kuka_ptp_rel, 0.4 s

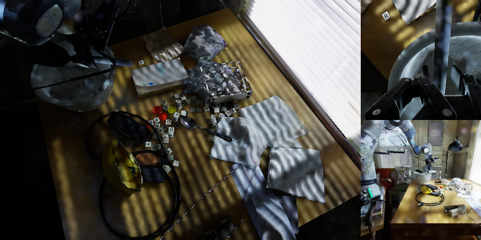R joints 6 26 9 -105 -1 139 -103, 652 185 172, 11 9 -99, -86 -49 -14, 40. Camera 439 -352 749, 34 30 -89, 65 -76 -1

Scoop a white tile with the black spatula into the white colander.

PTP_REL {A1 -0.61, A2 -4.98, A3 0.67, A4 2.76, A5 1.25, A6 -7.90, A7 -0.73}
GRIP(52.1)
